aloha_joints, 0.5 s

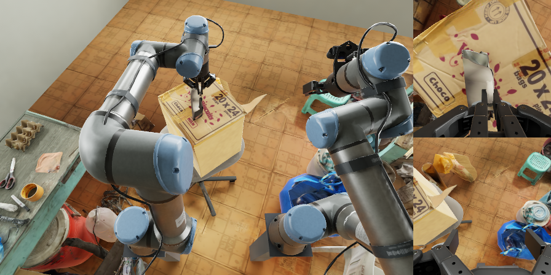R joints -72 -53 -113 -77 83 16, 368 -339 542, 47 1 -88, -1 -100 -1, 87. L joints -99 -100 -91 -79 90 -13, 530 61 376, 0 1 -100, 5 -100 -1, 9. Camera -162 19 1173, 50 2 -86, 0 -100 -2
[-1.729, -1.744, -1.592, -1.374, 1.579, -0.225, 0.10, -1.265, -0.929, -1.974, -1.335, 1.440, 0.272, 1.00]

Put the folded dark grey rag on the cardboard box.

[-1.752, -1.765, -1.618, -1.328, 1.577, -0.248, 0.00, -1.265, -0.929, -1.974, -1.335, 1.440, 0.272, 1.00]
